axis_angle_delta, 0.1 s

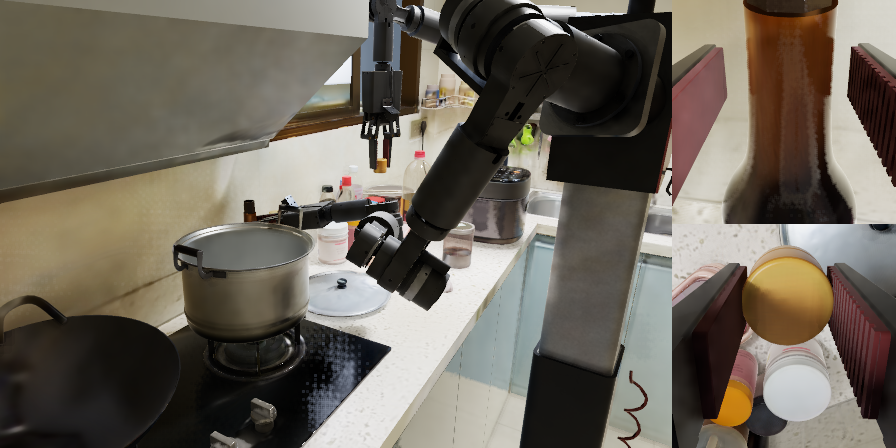R 437 16 297, 0 -1 -100, 36 93 -1, 32. L 667 246 152, 95 21 -24, 21 -98 0, 51. Camera -176 1043 529, 56 -77 -31, -81 -59 0

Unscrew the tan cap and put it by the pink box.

right gripper: 0.0
left position: -1.4 -0.3 0.2; gripper: 5.8
